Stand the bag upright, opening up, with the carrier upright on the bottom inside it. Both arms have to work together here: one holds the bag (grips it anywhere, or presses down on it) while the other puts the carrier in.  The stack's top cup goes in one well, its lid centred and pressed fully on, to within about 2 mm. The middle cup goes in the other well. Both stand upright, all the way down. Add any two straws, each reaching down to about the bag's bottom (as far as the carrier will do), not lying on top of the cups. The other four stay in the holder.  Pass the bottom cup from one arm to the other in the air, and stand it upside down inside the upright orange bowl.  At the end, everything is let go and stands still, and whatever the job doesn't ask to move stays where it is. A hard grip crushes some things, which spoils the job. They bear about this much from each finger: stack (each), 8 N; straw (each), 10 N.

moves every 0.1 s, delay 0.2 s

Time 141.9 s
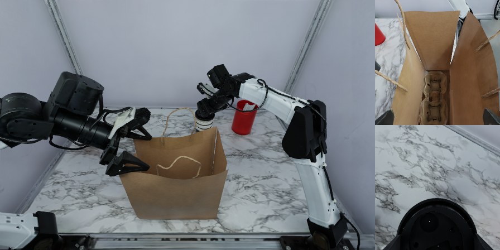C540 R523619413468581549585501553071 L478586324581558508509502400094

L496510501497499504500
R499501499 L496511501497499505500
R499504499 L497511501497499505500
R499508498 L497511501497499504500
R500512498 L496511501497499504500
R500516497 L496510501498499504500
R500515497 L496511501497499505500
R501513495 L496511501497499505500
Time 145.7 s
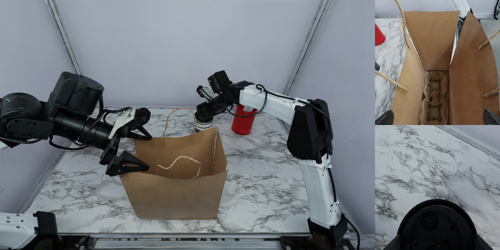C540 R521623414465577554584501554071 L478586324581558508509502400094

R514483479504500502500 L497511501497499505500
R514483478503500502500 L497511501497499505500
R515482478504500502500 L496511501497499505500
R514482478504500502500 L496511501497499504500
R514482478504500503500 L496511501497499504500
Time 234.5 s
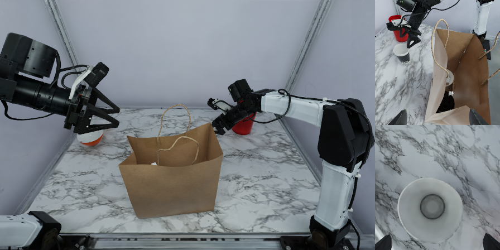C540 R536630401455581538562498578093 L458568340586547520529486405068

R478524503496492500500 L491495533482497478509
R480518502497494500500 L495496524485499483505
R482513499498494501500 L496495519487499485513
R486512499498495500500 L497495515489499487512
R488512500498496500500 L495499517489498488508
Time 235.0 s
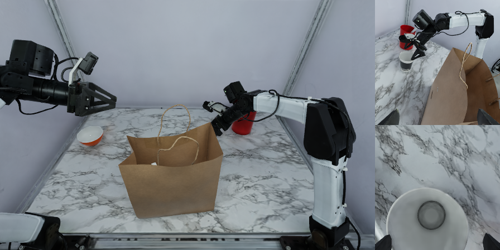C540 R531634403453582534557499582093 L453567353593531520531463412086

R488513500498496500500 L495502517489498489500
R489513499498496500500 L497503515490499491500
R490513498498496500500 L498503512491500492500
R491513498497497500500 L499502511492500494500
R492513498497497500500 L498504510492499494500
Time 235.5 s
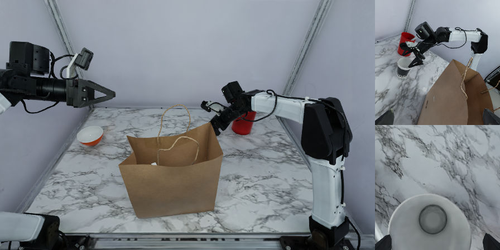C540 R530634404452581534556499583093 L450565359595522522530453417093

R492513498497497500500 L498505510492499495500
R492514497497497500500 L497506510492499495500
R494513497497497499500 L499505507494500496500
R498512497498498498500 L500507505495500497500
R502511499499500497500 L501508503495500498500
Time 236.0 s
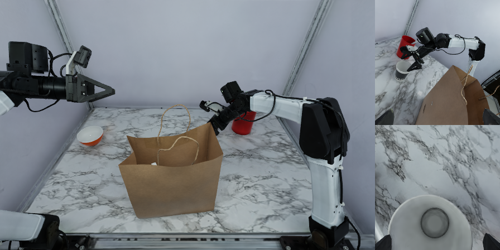C540 R527635404449580531554501584093 L449564362596518523529448420093

R506510500499501497500 L501507502495500498500
R507509500499501497500 L501507502496501499500
R507509500499501497500 L501507501496501499500
R507509500499501497500 L501506501497501499500
R506509500499501497500 L501506501
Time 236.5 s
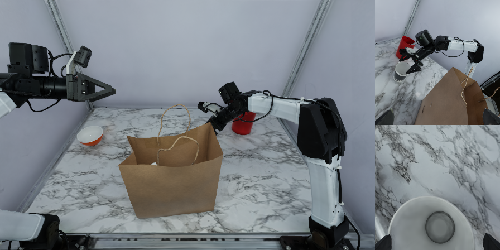C540 R526635403448580530553502585093 L449564363596517522528446421093

R505509499499501497500 L500504501
R505509499499501497500
R505509499499501497500
R506509500499501497500
R506509500499501497500
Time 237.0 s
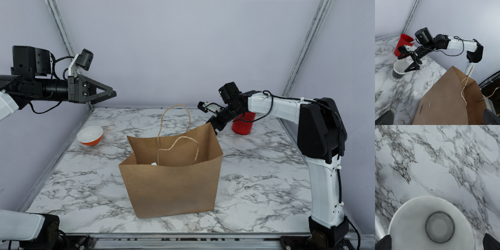C540 R526635403448580530553502585093 L449566363596517521527444422093

R506506500499501497500
R506504499499501497500
R507499498499501497500
R508494498499501497500
R509489497499501497500
R509484497500501497500
R507481498
R505479499
R504479500
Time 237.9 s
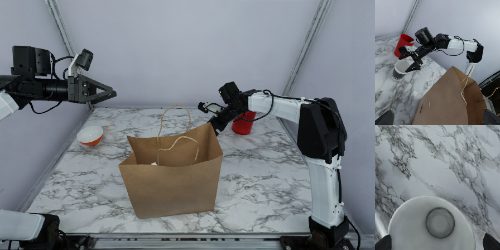C540 R528635402451583529553501585093 L449566363596517521527444422093

R502479500
R501480500501500503500
R500480501502500503500
R500480501502500503500
R499480502502500504500
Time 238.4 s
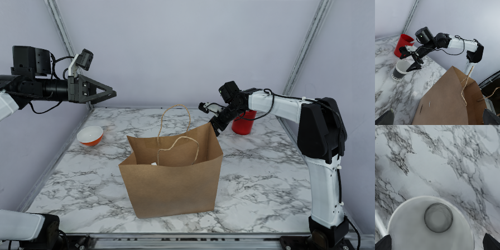C540 R529635402454584529553500585093 L449566363596517521527444422093

R499480502502500504500
R499483502502500504500
R498486500502500503500
R497488498501499503500
R497489497501499503500
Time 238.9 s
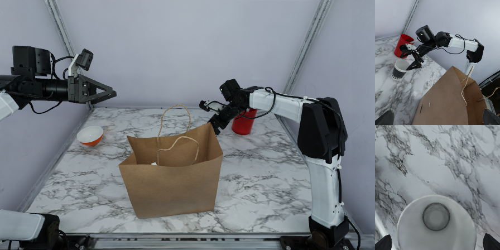C540 R530633403454584530554500584093 L449566363596517521527444422093

R497489498
R498492499
R498496499
hold
R500503500
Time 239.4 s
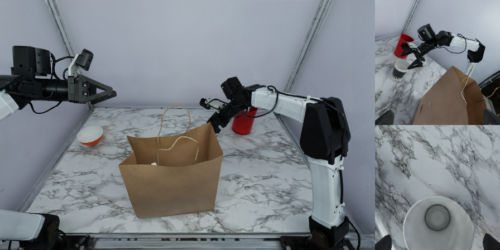C540 R529630402451582530553500585093 L449566363596517521527444422093

R500503500
R500503500
R500503500
R500503500
R500502500
R500502501
R500502500
R500502500
R500502500
R502505499
R504508498
R509514496
R513518493
R514516494
R513511497
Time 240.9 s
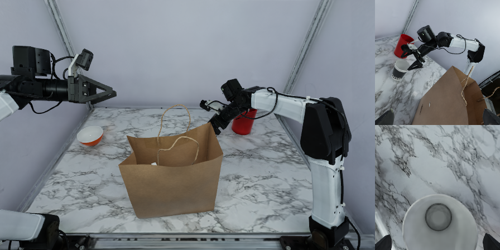C540 R530635401452583528553502585093 L449566363596517521527444422093

R506511499
R500510501
R494505505
R491504506
R492506504
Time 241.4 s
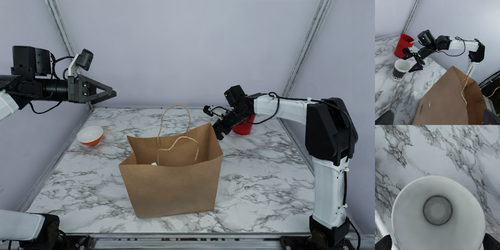C540 R533638401452582531555501584093 L449566363596517521527444422093

R492506506
R490507507
R488508507
R489510504
R489511502497499498500
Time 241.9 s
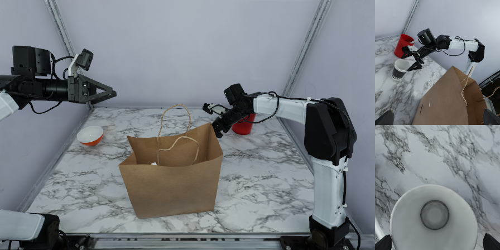C540 R531636403451581532554500584093 L449566363596517521527444422093

R489511502497500498500
R492512502497500498500
R494513499497500498500
R497514498496501498500
R497514498496501498500
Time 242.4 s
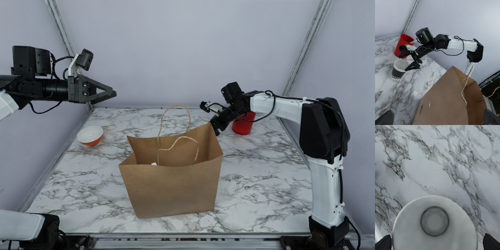C540 R529635405450580533553499585093 L449566363596517521527444422093

R497514498496501498500
R497514498496500497500
R498512498497500497500
R499508498
R501502499
R502499501
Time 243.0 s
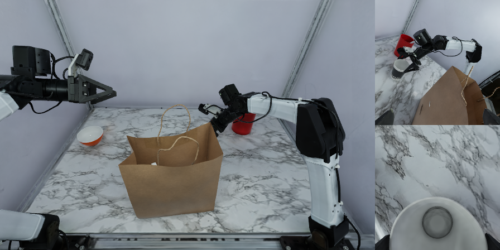C540 R528639404451582529553501585093 L449566363596517521527444422093

R502498501
R501498501
R501498501
R500498501
R500498501
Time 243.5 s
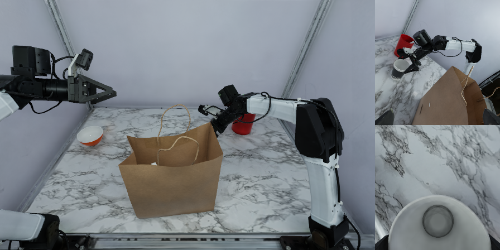C540 R528639404452583530554501584093 L449566363596517521527444422093

R500498501
R500498501
R500498501
R500498501
R500498501
R500498501
R500498501
R500498501
R500498500
hold
R500498500500500501494
R500498500500500501494
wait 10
R499493500 L503502504497498498500
R500486500 L505504508495496496500
R499475500500501501500 L510510516490492492500
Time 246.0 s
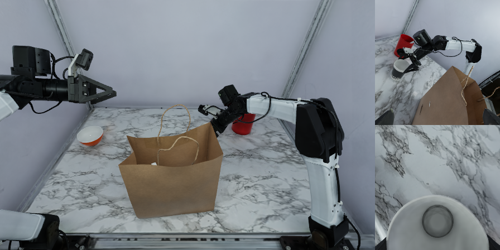C540 R528639404452583530554501584088 L449566363596517521527444422093

R499466499499501502500 L513515522486488490500
R497466497496504506500 L516514525484486487500
R496469495493507510500 L516508529485484486500
R493475493490510515500 L515505531486482485500
R490478494488512519500 L515503531486482484500
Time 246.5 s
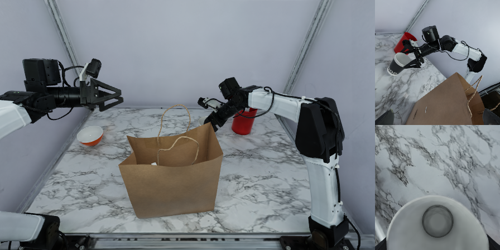C540 R526629405448580531555503583088 L454574369595512528528428436093

R489478497488513521500 L514506533485481483500
R488478499489514523500 L513510535483481483500
R488481499488515524500 L512511534483481483500
R488482499488515524500 L512510533483481483500
R487481501488515524500 L512511532484480483500
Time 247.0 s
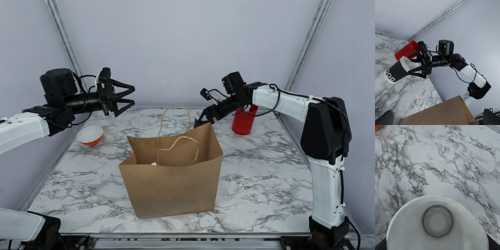C540 R521621404435570531564527572088 L460578378591505542525413457093

R486479503489515525500 L511511532484480482500
R486478503490515525500 L510512532484480482500
R485477502490514525500 L509512532483480482500
R485476503491514525500 L509512531484480482500
R484474503491514525500 L509511530484480482500
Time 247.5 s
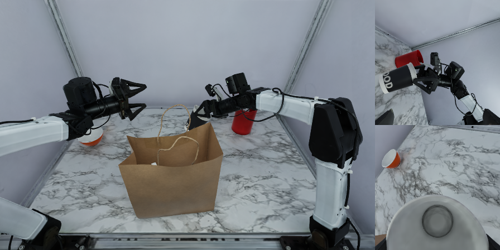C540 R517615404424555535565554554088 L466585389582503557517403481093

R483475502491514525500 L507506526487482483500
R481475500491514525500 L504499522490484485500
R481475500491514525500 L500489515496488488500
R483475502491515525500 L498482510501491490500
R485474504492517525500 L498482506503494493500
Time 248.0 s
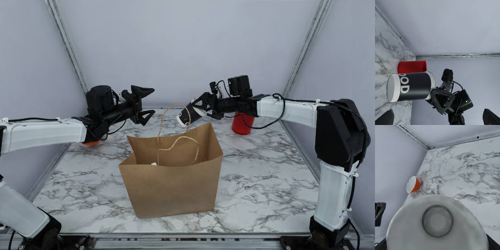C540 R512607404418538542553577536088 L470593397572507569506400504093

R487474505492518525500 L499484504504496494500
R488474506492518525500 L500485502504497495500
R489473506492518525500 L501486502504497495500
R491473507492519525500 L501488501503498496500
R492476506492518524500 L501491501502499497500
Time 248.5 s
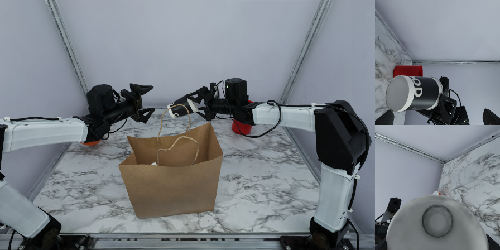C540 R505600404417521552534592518088 L470591398569504572502400503093

R496483506494515518500 L500495501
R498486506494514516500
R500491507495513513500
R499493506495513512500 L500503500
R498494504496512512500 L500503500
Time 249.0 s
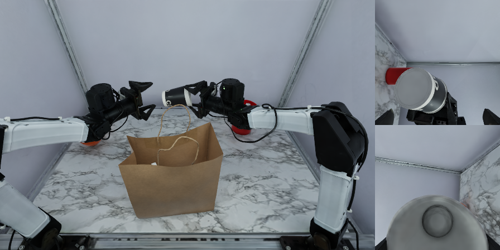C540 R502592405422508562515599506088 L470588398568500573499400501093

R499497504497509509500 L500502500
R499497505497509508500 L500502499
R499499506497510508500
R498500505497509507500 L500502500
R498501504498507505500
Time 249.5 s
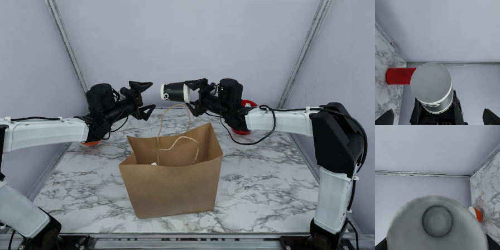C540 R501589405426503567504600500088 L470588398568500573499400501093

R499502505499506503500
R501504506500505502500
R501503506501505501500
R500504505501504500500
R500505504501504500500
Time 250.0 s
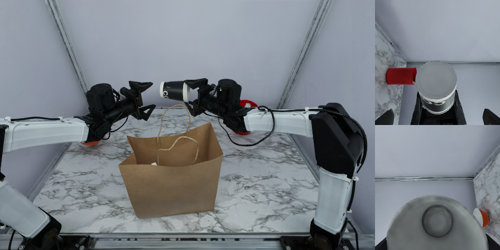C540 R500587405428501570499600497088 L470588398568500573499400501093

R498506503
R498507502
R498508502
R499506501
R500502500
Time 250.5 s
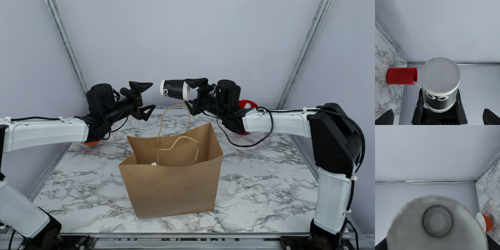C540 R500588406431500572498600499088 L470589398568501573499400502093

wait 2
L503500503
L507501506
L513502512
L518502515501501499500
L523500518
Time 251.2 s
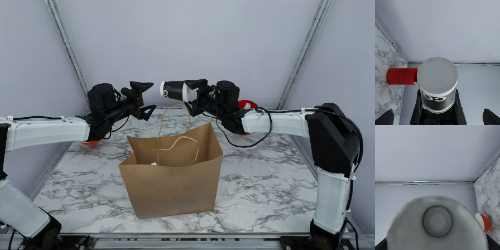C540 R500589407431500572499600498088 L471590400569502573500400502093

L522497519
L516493514502500498500
L513491512502500498500
L511492510
L511494511
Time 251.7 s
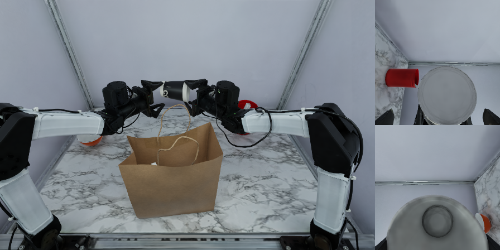C540 R500589407431500572499600498088 L479591407570502571500400503093

L511498509
L509500507
L508500506
L507499506
L507499506
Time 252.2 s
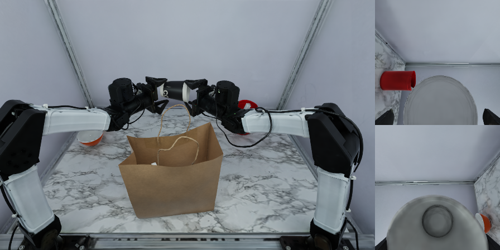C540 R500589407431500572499600498088 L482590411570501571499400502093

L507499505
L505500503
L503500501
hold
hold
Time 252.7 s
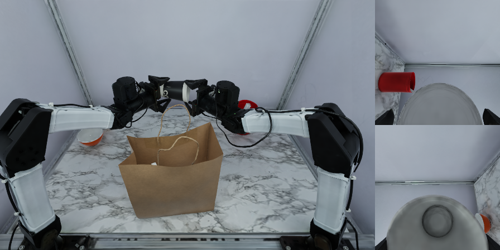C540 R500589407431500572499600498088 L484590412570501571499400502093

hold
hold
hold
hold
hold
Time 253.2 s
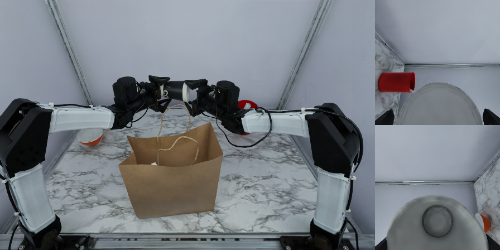C540 R500589407431500572499600498088 L484590412570501572499400502093

L500500500500500500474
L500500500500500500474
L500500500500500500484
hold
hold
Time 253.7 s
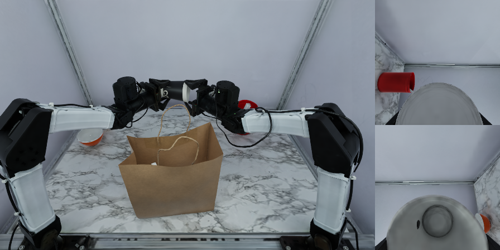C540 R500589407431500572499600498088 L484590412570501572499400502069

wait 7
L500500500500500500507
L500500500500500500507
L500500500500500500505
hold
hold
hold
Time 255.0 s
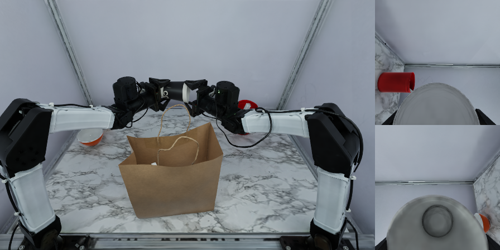C540 R500589407431501572499600498088 L484590412570501572499400502075

L500500500500500500492
L500500500500500500492
L500500500500500500494
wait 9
R500499500500500500505
R500499500500500500505
hold
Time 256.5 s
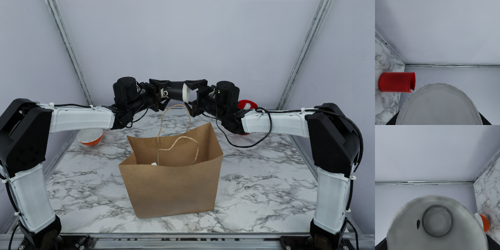C540 R500589407431501572499600498089 L484590413570501572499400503069

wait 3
R506498493
R513499487
R523499476
R529498470
R527497471
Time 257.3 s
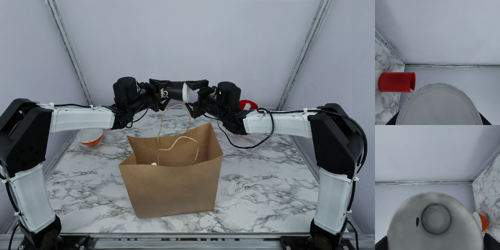C540 R503590403431502572500600497093 L485590412570501572499400503069

R523497475
R520499479
R514503487 L492500502501499504500
R508504494 L485500504501499507500
R503502500 L471502505501497514500
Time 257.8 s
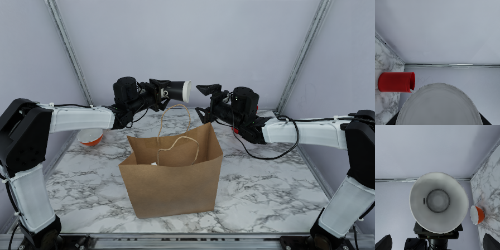C540 R512588393431502572500600497093 L485590412570501572499400502069

R502504501 L459503505501497521500
R502505501 L462500502501497519500
R502505501 L462501494502499521500
R501505501 L464507487501500522500
R500504501 L472512487500501519500
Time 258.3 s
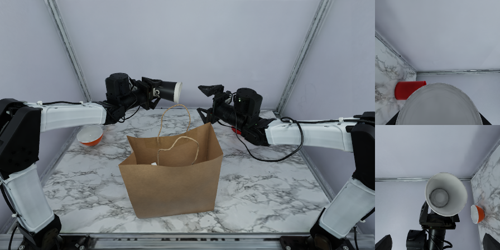C540 R513588392431501572499600498093 L472590416564510577514401501069

R499503500 L467519484499500521500
R499503500 L463528483497500523500
R499504501 L466533482496500522500
R499504501 L462531482496499522500
R499504501 L460530480497499523500
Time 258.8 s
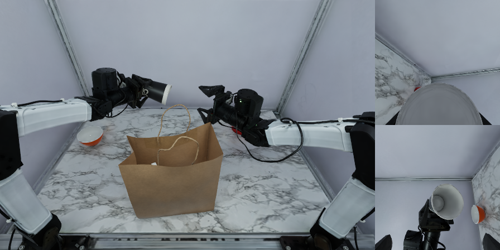C540 R513588392431500572498600499093 L461591413558521579535406499069

R499504501 L465529481497500521500
R499504501 L460529481497499523500
R499503501 L458530481497498524500
R500503501 L463530482496498522500
R499503501 L460531481496498522500
